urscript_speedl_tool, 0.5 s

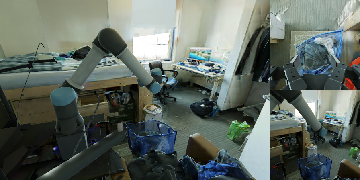R 219 519 979, 19 97 16, 31 10 -95, 68. Camera 1434, 0 39 92, 100 0 0

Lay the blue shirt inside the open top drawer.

speedl(in_tool([0.030, 0.313, -0.107, -0.16, -0.04, 0.00]), a=5)
rq_move(51)
